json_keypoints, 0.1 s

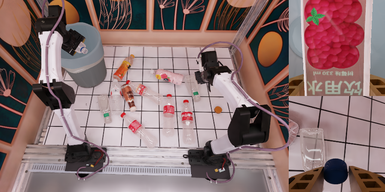R 385 -293 151, 54 -17 -83, 12 -95 28, 30. L 466 349 281, 48 -3 -88, 71 -57 41, 51. Camera -154 1 903, 48 2 -87, 3 -100 -1
{"right": {"points": [320.6, -271.7, 250.4, 382.0, -268.8, 144.4, 387.7, -316.4, 158.1]}, "left": {"points": [408.6, 352.5, 385.9, 491.6, 329.1, 295.2, 440.9, 369.8, 266.2]}}

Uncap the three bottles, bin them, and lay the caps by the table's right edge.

{"right": {"points": [318.9, -302.0, 232.5, 355.9, -292.4, 116.4, 360.3, -338.0, 123.3]}, "left": {"points": [428.2, 366.2, 366.0, 509.1, 354.6, 272.0, 458.3, 390.6, 247.6]}}
